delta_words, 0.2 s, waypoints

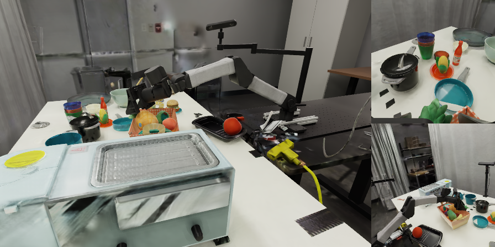R -219 319 877, -86 33 40, 42 -2 91, 73. Camera 441, 0 40 92, 100 0 0

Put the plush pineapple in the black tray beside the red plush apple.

R right 0 tipaway 0 close 44
